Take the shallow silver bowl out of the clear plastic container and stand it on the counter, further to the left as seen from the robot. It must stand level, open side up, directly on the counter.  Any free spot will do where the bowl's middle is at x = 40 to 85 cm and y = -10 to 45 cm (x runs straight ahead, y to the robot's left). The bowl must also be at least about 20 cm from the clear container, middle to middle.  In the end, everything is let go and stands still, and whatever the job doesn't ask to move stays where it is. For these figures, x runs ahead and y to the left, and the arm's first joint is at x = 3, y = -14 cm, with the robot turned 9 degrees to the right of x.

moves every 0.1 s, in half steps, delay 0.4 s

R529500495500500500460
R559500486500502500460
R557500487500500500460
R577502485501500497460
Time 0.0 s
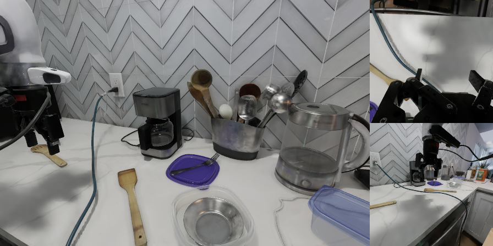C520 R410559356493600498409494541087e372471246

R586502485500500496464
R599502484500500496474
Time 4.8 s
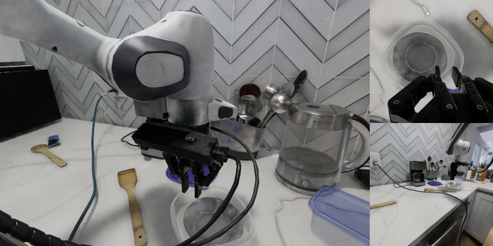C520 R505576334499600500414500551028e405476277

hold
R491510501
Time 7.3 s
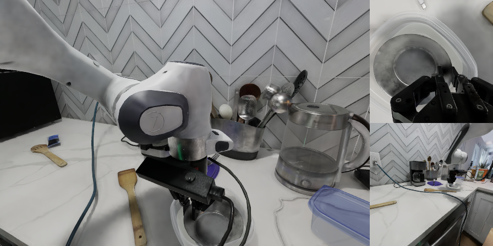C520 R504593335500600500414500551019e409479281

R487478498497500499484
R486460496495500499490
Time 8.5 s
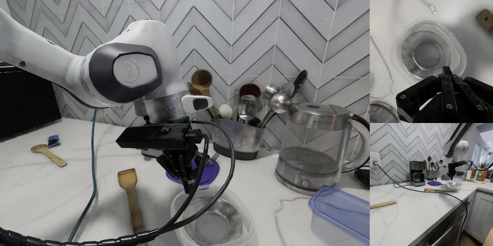C520 R504574335521597489415524547000e399474273

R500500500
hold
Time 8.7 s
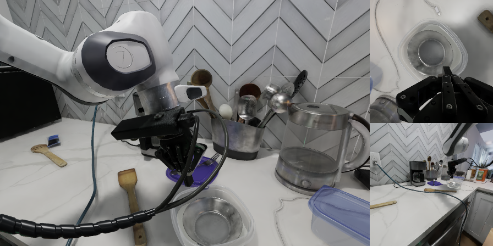C520 R504570335525596487416528546000e397473272

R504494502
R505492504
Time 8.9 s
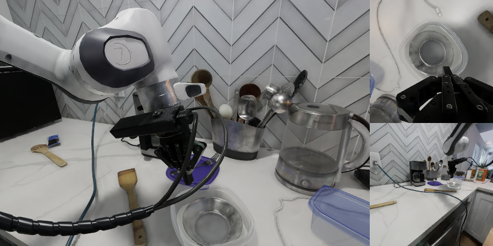C520 R504569335525596487416529546000e397473272

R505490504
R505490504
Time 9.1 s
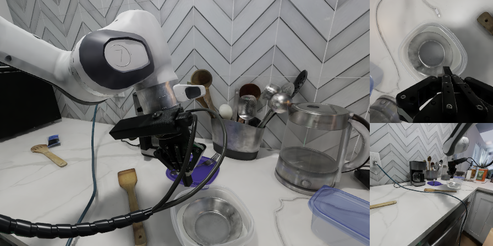C520 R503570335525596487416528546000e397473272

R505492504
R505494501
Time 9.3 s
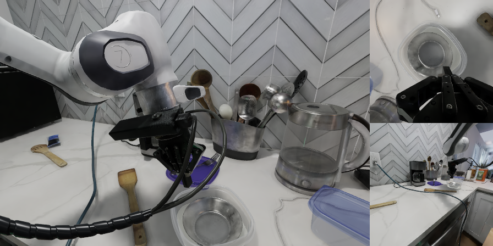C520 R503570335525596487416528546000e397473272

R505496501
R505498501
R504500502
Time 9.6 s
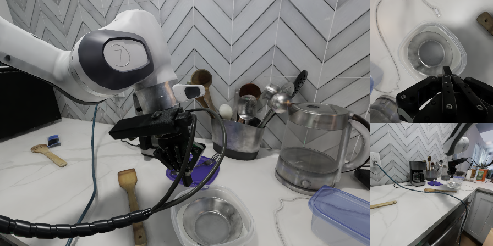C520 R503570335525596487416528546000e397473272

hold
hold
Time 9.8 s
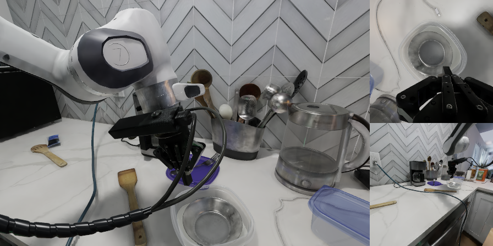C520 R503569335525596487416529546000e397473271

hold
R502514499504500511528
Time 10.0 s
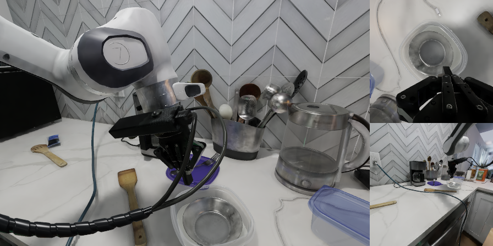C520 R504569335526596487416529546000e397473271

R501524497509500520528
R502524496508502518526
R503524494509502523516
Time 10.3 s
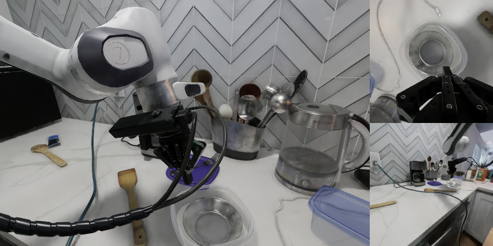C520 R504569335526596487416529546000e397473271

R501524495508502525507
R501520495506502522500
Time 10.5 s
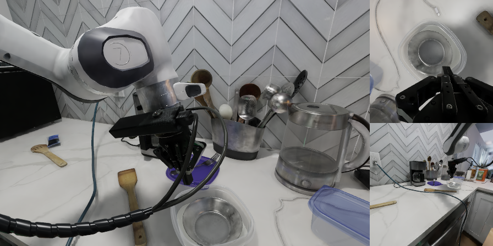C520 R503569335523597489415526547007e397473272

R504518495505502520500
R501520495504502519500
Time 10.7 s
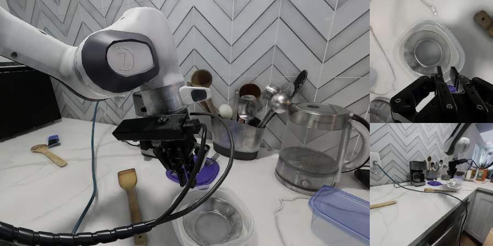C520 R503571335519598492414520547025e398473272

R500522496506500518500
R499522494506500518500
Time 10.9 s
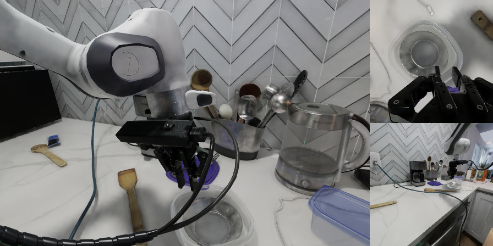C520 R503573335513599495413514548028e399474273

R499516494504502514500
R500510493502502511500
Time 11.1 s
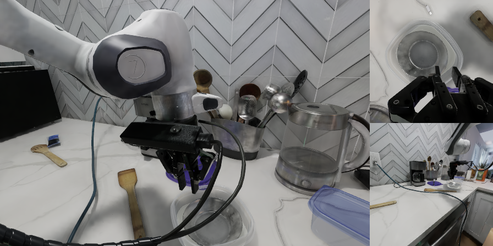C520 R503574335509600497413509548028e401474274

R500504496500502507500
R498502497499502505500
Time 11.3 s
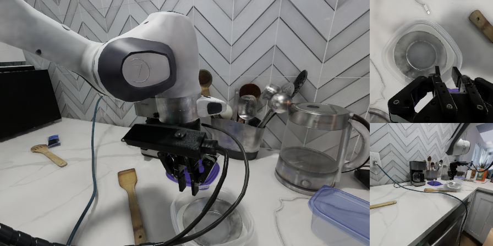C520 R503576335505600499413505548028e402475275

R497502495499502505500
R497502495499502505500
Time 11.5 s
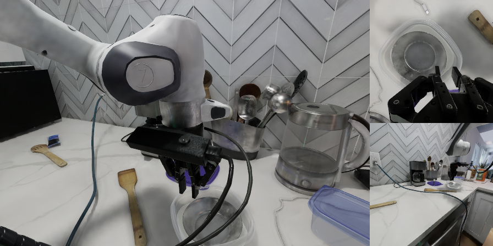C520 R504577335503600500413502548028e403475276

R498502497
hold
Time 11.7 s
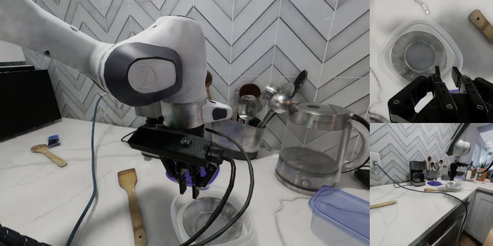C520 R504577335502600500413502549028e403475276

hold
hold
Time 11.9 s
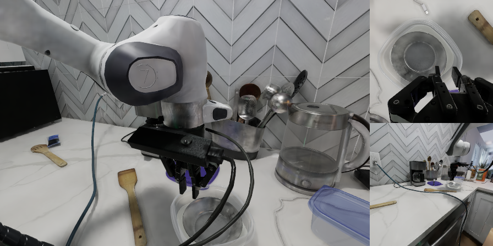C520 R504577335502600500413501549028e404475276

hold
hold
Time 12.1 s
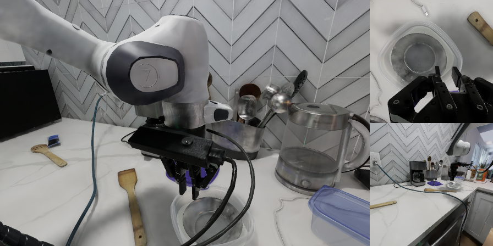C520 R504577334500600500413500549028e404476276

hold
hold
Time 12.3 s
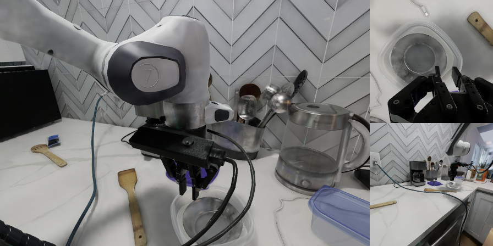C520 R503577334500600500413500549028e404476276

R500508500
R501514502
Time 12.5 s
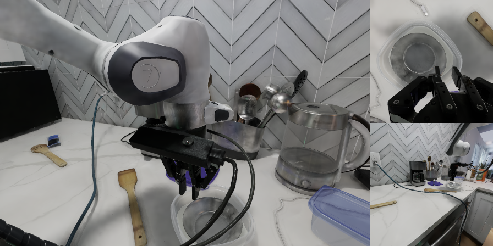C520 R503577335500600500413500549028e404476276

R501532502
R501546502
R503558501
R504564502
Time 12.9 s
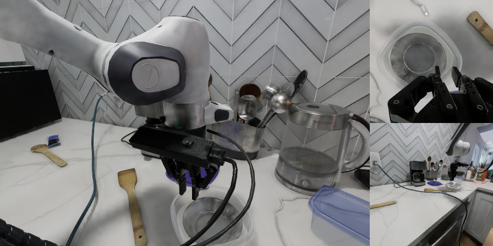C520 R503578335500600500413500549028e404476277

R503562501
R503558501
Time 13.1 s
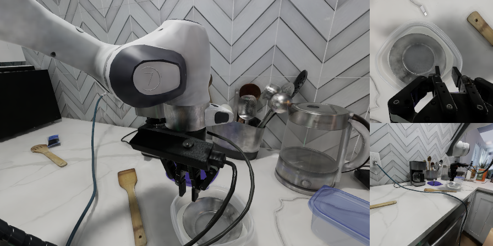C520 R503579335499600499413499549028e405476277

R502546499
R502538499
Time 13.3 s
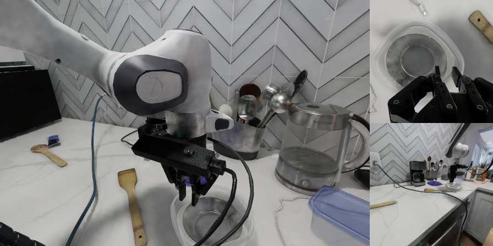C520 R503583335498600499413499549028e406477278

R500524500
R500516500
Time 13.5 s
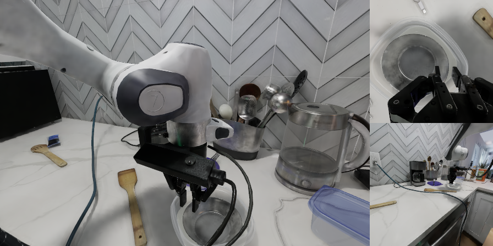C520 R503588335498600498413499550028e407478280

R500510500
R500506500
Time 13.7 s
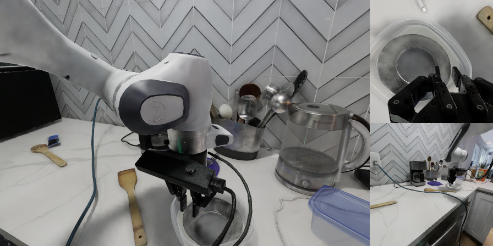C520 R503591335498600498413499550028e408479281

R500506500502498496495
R500506500502498496495
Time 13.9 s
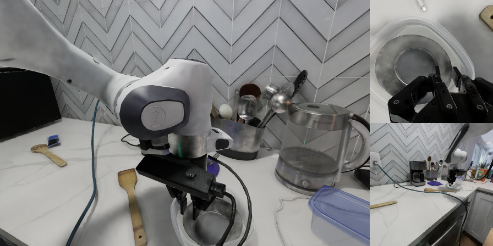C520 R503593335498600498413499550028e409479281

R500506500502498496494
R497504499
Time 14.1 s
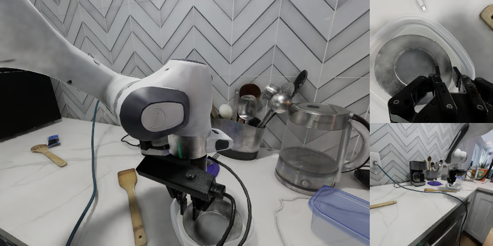C520 R503593335498600498413499550028e409479281

R497500499502500499477
R496500498500500500478
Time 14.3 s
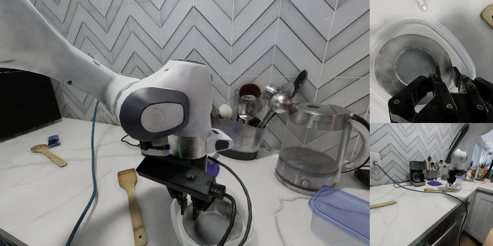C520 R504593335498600499413499549026e409479281

R495500496500500500481
R495502496500500500482
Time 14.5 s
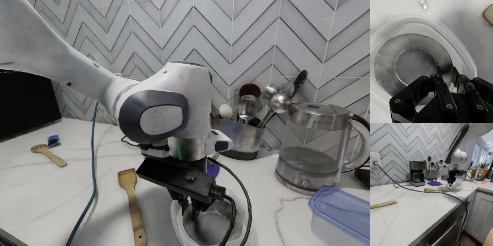C520 R504594335499600499413500549023e409479281

R491496496498500501482
R488488495
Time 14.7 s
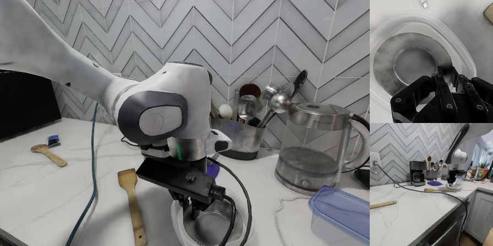C520 R504594335500600500413500549019e409479281

R486470496
R484454496497500499490
